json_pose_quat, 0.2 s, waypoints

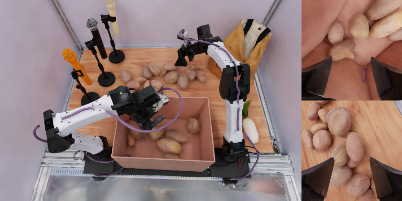R 505 -83 139, 23 80 -55, 92 -37 -15, 80. L 107 90 195, 21 -28 -94, -81 -59 -1, 85. Camera -200 15 947, 48 6 -88, 3 -100 -5
{"right": {"position": [0.505, -0.083, 0.139], "rotation": [0.316, -0.749, -0.464, -0.352], "gripper": 0.080}, "left": {"position": [0.107, 0.090, 0.195], "rotation": [0.078, 0.877, -0.446, 0.161], "gripper": 0.085}}

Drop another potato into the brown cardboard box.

{"right": {"position": [0.517, -0.054, 0.101], "rotation": [0.298, -0.744, -0.471, -0.369]}, "left": {"position": [0.106, 0.091, 0.194], "rotation": [0.074, 0.878, -0.446, 0.157], "gripper": 0.084}}
